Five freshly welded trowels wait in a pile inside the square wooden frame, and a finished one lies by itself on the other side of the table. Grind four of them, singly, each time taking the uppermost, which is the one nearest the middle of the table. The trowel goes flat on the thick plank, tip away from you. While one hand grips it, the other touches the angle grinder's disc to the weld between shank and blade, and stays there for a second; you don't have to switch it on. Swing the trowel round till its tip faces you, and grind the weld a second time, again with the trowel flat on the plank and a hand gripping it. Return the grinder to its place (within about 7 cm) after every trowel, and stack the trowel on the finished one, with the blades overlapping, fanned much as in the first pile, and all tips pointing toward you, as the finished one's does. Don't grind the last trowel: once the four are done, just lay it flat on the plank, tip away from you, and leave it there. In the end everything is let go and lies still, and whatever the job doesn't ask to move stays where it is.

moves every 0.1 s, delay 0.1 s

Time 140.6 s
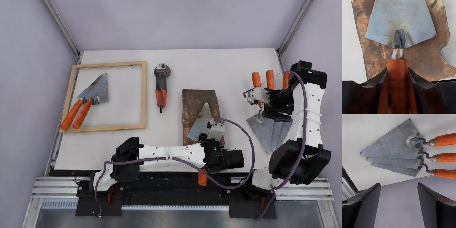C562 R601694355484597516516486598061 L531714328500571570598514486027

L500499499500500500521
L500500499500500500519
L501502496
L501503494497501499500
L501503495496501499500
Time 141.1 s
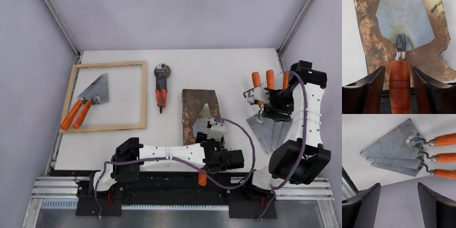C562 R601694355484597516516486598061 L531713329499569573598515486046

L500503495496501499500
L499491497497500499540
L498478498497500498540
L496464502499500497530
L495454505499500497500
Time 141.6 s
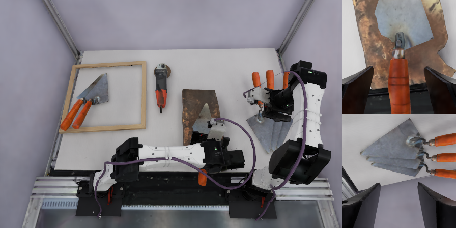C562 R601694355484597516516486598061 L532711328501570572598514486085

L487457514500500498500
L481461523500499498500
L473475534501498499500
L470486543
R489500495500493499500 L471499545501498501500
